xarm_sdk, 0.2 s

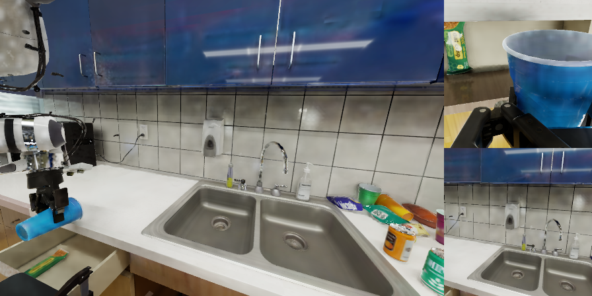R 270 301 255, -13 -27 -95, 3 -96 27, 71. Camera 16 -326 598, 95 25 -17, 27 -96 6
arm.set_servo_cartesian([270.4, 300.9, 255.4, 164.0, 7.9, -0.3])
arm.set_gripper_position(693)

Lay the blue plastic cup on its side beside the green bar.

arm.set_servo_cartesian([270.5, 300.9, 243.1, 163.8, 8.0, -0.4])
arm.set_gripper_position(297)
